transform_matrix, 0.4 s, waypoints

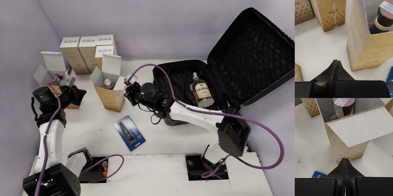R 295 107 227, 56 78 -27, 81 -58 0, 0. L 316 320 224, 88 -40 -27, -41 -91 2, 0. Camera -108 10 852, 52 -2 -85, -1 -100 1
right matrix: 0.160 0.811 0.562 0.295 0.218 -0.585 0.782 0.107 0.963 -0.002 -0.270 0.227; gripper: 0.000
left matrix: 0.252 -0.409 0.877 0.316 -0.090 -0.912 -0.400 0.320 0.963 0.022 -0.267 0.224; gripper: 0.000

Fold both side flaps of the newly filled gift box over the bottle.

right matrix: 0.182 0.731 0.658 0.324 0.191 -0.683 0.705 0.115 0.965 -0.003 -0.263 0.235
left matrix: 0.252 -0.409 0.877 0.344 -0.092 -0.912 -0.399 0.295 0.963 0.020 -0.268 0.225
